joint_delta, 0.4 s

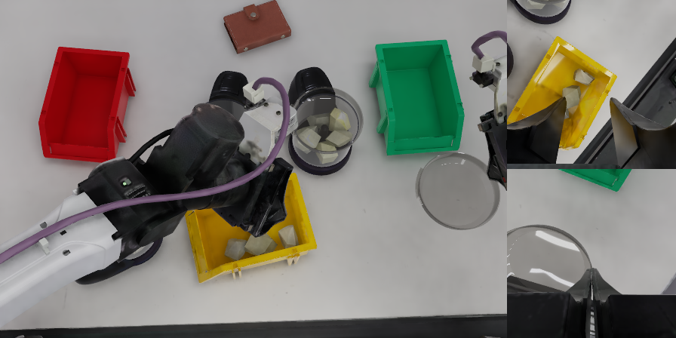R joints -5 75 66 -60 -12 -28, 266 -311 167, 39 16 -91, 41 -91 1, 3. L joints -48 82 61 -22 12 -15, 226 -6 165, 31 -65 -69, -68 -66 32, 50. Camera -1 13 868, 36 0 -93, -1 -100 0

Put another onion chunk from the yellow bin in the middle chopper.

R500500500500500500497 L495550475478447402501
